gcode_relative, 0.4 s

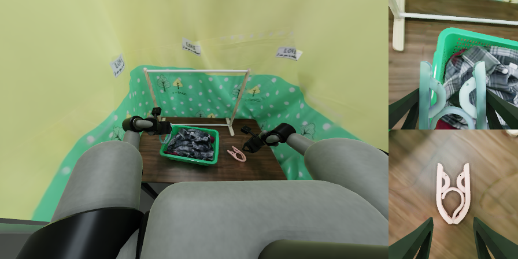R 443 -265 119, 28 25 -93, 62 -78 -2, 46. L 514 224 212, 61 -23 -76, -10 -97 21, 69. Base. Camera 63 58 676, 69 -1 -72, -1 -100 0

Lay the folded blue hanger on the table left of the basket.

T1 G91 G1 X-1.2 Y-1.4 Z-1.0 A-0.2 B0.1 C0.1 S45.3
T2 G91 G1 X-2.9 Y36.3 Z-19.9 A8.2 B3.5 C5.1 S65.3
